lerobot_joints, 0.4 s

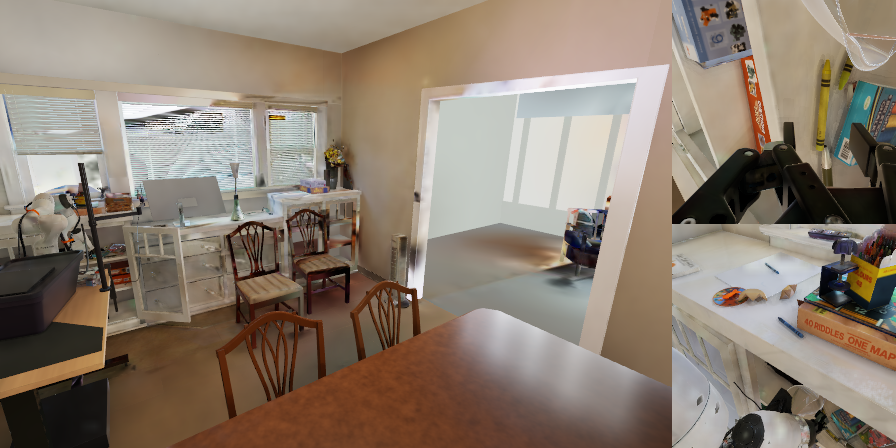R joints 0 65 -17 -103 -22 206 121, 703 -135 46, 60 -11 -79, 78 -14 61, 45. Camera -2570 -512 1000, 82 -51 -25, -52 -85 0
{"j1.pos": 0.4, "j2.pos": 64.5, "j3.pos": -17.0, "j4.pos": -103.1, "j5.pos": -21.5, "j6.pos": 206.5, "j7.pos": 120.8, "grip.pos": 51}

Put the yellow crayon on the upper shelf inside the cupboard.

{"j1.pos": 4.3, "j2.pos": 48.8, "j3.pos": -19.0, "j4.pos": -125.6, "j5.pos": -20.3, "j6.pos": 209.6, "j7.pos": 117.3, "grip.pos": 100}
